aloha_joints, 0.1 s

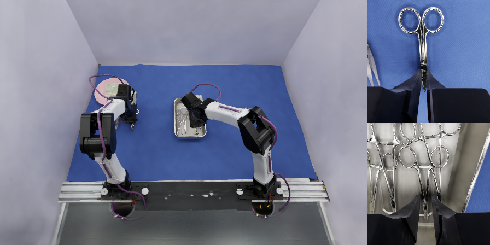R joints 43 118 84 -36 14 32, 334 -25 20, 40 5 -92, 15 -99 1, 21. L joints 0 101 62 -30 0 -1, 350 308 20, 34 0 -94, 2 -100 0, 9. Camera -176 54 952, 49 -2 -87, 0 -100 2
[0.001, 1.768, 1.086, -0.532, 0.003, -0.023, 0.11, 0.749, 2.056, 1.468, -0.632, 0.246, 0.555, 0.25]

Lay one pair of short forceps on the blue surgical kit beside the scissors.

[0.001, 1.768, 1.086, -0.531, 0.003, -0.023, 0.00, 0.749, 2.060, 1.466, -0.630, 0.235, 0.548, 0.24]
